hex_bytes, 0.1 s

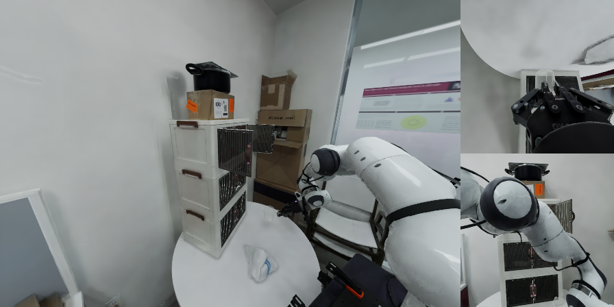R 333 670 802, -77 58 26, -34 -3 -94, 20. Camera 831, 0 26 96, 100 2 0

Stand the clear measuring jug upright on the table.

88C7FD8318097FA7FAFFF
